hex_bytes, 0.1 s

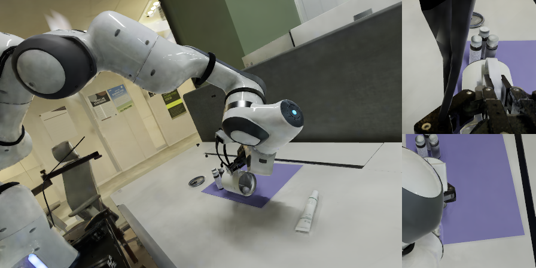R 1 304 734, -48 50 72, 83 -1 56, 15. Camera 407, -8 19 98, 92 39 0

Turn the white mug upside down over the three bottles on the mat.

7FC8047FC800800800FFF
